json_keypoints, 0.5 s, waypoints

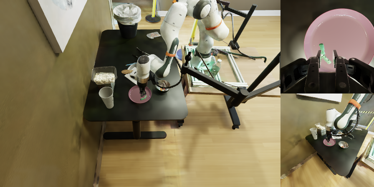R 488 348 63, 2 1 -100, 31 -95 0, 28. Camera 464 1075 1037, 3 -60 -80, -100 -5 0
{"arm": {"points": [485.8, 347.2, 182.6, 480.8, 371.1, 62.6, 495.8, 325.4, 62.6]}}

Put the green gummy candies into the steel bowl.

{"arm": {"points": [478.7, 342.4, 187.5, 469.9, 365.0, 67.5, 487.7, 319.5, 67.6]}}
